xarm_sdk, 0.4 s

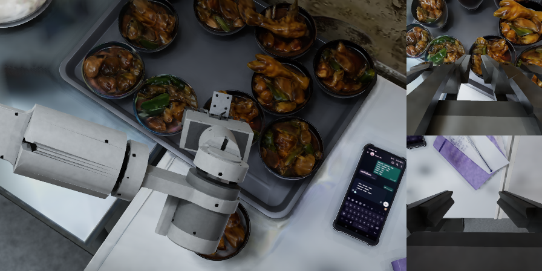R 406 -474 178, 3 1 -100, 0 -100 -1, 74. L 561 31 91, 41 28 -87, 37 -92 -12, 19. Camera 236 -162 1043, 29 19 -94, 55 -84 0
right.set_servo_cartesian([405.6, -473.7, 177.9, -179.3, -1.6, 0.2])
right.set_gripper_position(850)
left.set_servo_cartesian([561.1, 31.2, 90.9, -172.1, -28.7, 18.3])
left.set_gripper_position(218)

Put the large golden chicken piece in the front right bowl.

right.set_servo_cartesian([405.4, -473.7, 177.6, -179.4, -1.6, 0.2])
left.set_servo_cartesian([561.8, 22.7, 115.8, -171.9, -28.4, 17.0])
left.set_gripper_position(191)
